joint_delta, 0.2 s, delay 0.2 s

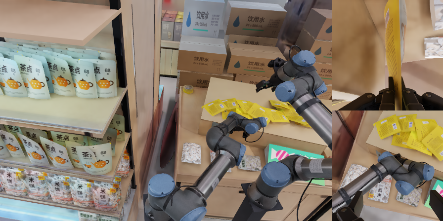R joints -71 -53 -111 -77 82 16, 372 -331 535, 50 1 -87, 1 -100 -1, 87. L joints -138 -178 -16 -91 139 68, 619 -314 -6, 44 64 -63, -83 56 -1, 7. Camera -501 368 1165, 76 -14 -64, -14 -99 5

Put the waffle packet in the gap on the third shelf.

L500500503500500501499
